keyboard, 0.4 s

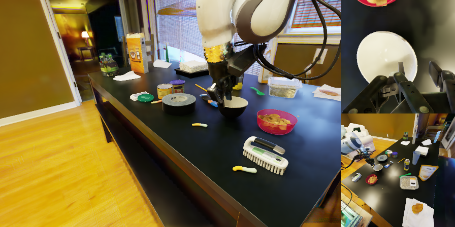R 185 239 553, 25 95 19, -71 31 -63, 42. Camera 327, -2 45 89, 100 6 0

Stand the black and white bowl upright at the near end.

> d4 f17 w3 x1
